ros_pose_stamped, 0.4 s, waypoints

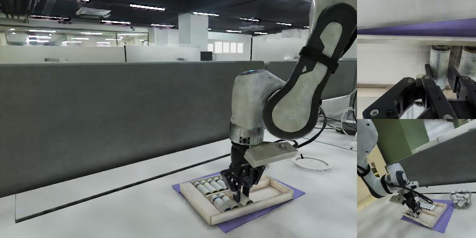R 540 23 28, 4 -1 -100, 18 98 -1, 22. Camera 150 503 393, 80 -55 -23, -57 -82 -2
pose: {position: {x: 0.5397, y: 0.0226, z: 0.0280}, orientation: {x: 0.091, y: 0.996, z: -0.005, w: 0.020}}
gripper: {position: 0.0223}

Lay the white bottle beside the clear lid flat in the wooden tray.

pose: {position: {x: 0.5409, y: 0.0265, z: 0.0218}, orientation: {x: 0.096, y: 0.995, z: 0.001, w: 0.005}}
gripper: {position: 0.0000}
